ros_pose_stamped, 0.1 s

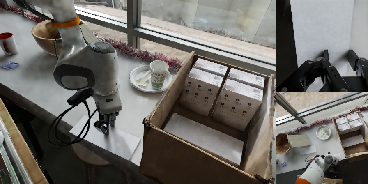R 361 -161 14, -4 -1 -100, 93 36 -4, 40. Camera 134 -542 603, 52 53 -68, 73 -69 2
pose: {position: {x: 0.3613, y: -0.1614, z: 0.0141}, orientation: {x: -0.567, y: -0.823, z: 0.017, w: 0.013}}
gripper: {position: 0.0398}

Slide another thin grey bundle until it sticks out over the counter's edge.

pose: {position: {x: 0.3477, y: -0.1634, z: 0.0150}, orientation: {x: -0.566, y: -0.824, z: 0.019, w: 0.016}}
gripper: {position: 0.0397}
